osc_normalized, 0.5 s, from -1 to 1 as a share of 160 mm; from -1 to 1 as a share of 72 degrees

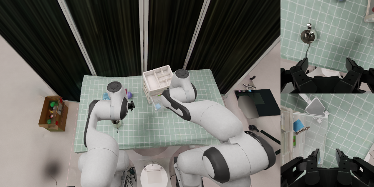R 392 -162 224, 3 -1 -100, -90 -43 -3, 36. L 303 160 261, 4 -4 -100, 31 -95 5, 80. Camera -114 50 1233, 49 1 -87, -2 -100 -2

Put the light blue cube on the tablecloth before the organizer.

[0.119, 0.213, -0.307, 0.003, 0.006, 0.106, 0.17, -0.017, 0.178, 0.019, 0.000, 0.001, 0.001, -0.88]
